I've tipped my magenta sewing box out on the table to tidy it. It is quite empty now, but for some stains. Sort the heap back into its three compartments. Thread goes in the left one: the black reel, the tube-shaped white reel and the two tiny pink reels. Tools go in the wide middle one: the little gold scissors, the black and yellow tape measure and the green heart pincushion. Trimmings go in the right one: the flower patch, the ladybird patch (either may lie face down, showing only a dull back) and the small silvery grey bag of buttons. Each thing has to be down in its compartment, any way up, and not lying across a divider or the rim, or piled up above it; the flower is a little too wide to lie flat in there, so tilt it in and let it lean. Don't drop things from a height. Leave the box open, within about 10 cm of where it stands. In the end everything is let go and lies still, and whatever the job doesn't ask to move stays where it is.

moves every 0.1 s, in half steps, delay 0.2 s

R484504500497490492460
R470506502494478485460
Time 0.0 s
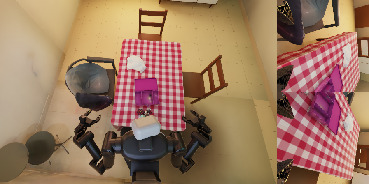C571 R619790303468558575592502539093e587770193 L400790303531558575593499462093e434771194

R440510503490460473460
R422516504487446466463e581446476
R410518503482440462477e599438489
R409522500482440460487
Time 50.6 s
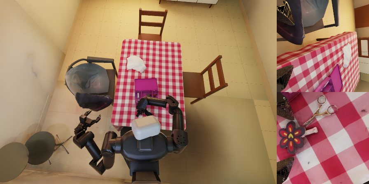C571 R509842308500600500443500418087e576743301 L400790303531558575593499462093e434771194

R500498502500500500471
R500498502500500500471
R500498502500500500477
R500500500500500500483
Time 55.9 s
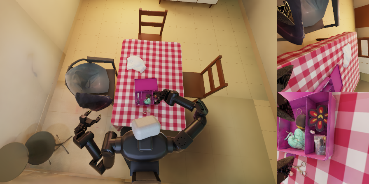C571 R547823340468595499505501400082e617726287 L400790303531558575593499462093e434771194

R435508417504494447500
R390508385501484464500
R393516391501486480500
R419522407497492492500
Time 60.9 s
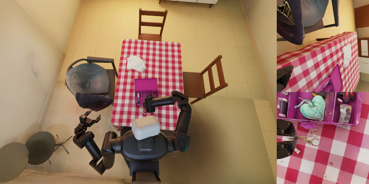C571 R526823314500600500515499401008e587718306 L400790303531558575593499462093e434771194

hold
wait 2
R498494514500518502493
R498488529500538502493
R497486545501558504493
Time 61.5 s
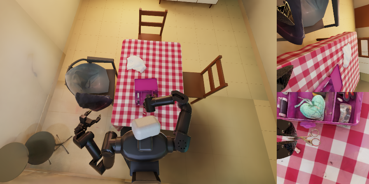C571 R526822315501600500511500401008e587718306 L400790303531558575593499462093e434771194

R492484552501568506493e496516499
R490484556499572506493e494490503
R500482569502572502493
R502490568502572502493
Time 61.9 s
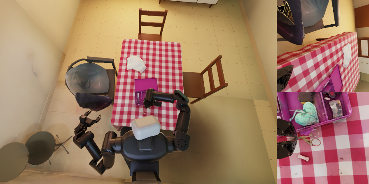C571 R525819324498600501466500406008e587723305 L400790303531558575593499462093e434771194

R504494564502572502493
R504498566504570501493
R506502566504570501493
R506506566502572502493
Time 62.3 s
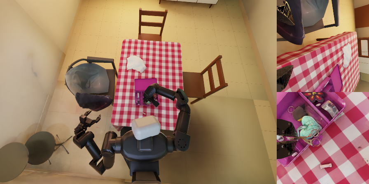C571 R523817338496600505424500436008e586722306 L400790303531558575593499462093e434771194

R505512562502570500493
R504514566502564500493
R498514567500558502493
R498536555500534502493
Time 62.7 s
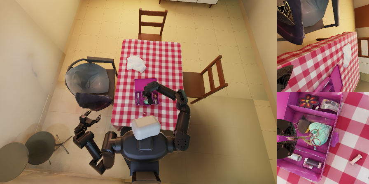C571 R523818352499600508402500481008e585725305 L400790303531558575593499462093e434771194

R499560536500510500493e447536500
R502576516e453542495
R500578502
R501564496
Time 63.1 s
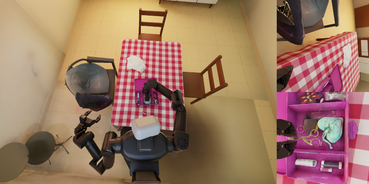C571 R523828362499600509400499495008e577730306 L400790303531558575593499462093e434771194

R505552495
R504526497
R504510497
hold
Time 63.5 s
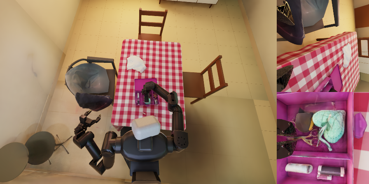C571 R522838361499600509400499496008e572735305 L400790303531558575593499462093e434771194

hold
hold
R502502500500498500514
R502500500500500500507
R502468500
